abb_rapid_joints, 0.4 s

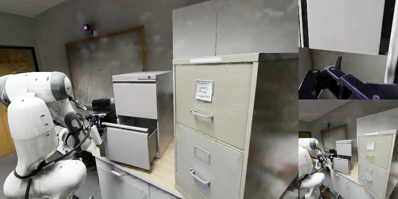R joints 43 -3 5 -155 -137 97 72, 495 278 376, 97 6 24, 24 4 -97, 87. Camera -171 -572 756, 81 54 -23, 55 -83 -5
MoveAbsJ [42.8,-3.0,4.6,-155.0,-137.0,96.6,72.1], vmax, fine, tool0;
g_MoveTo 87.3;

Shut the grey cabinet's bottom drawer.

MoveAbsJ [42.7,-2.2,5.0,-155.5,-136.5,97.8,71.1], vmax, fine, tool0;
g_MoveTo 87.6;
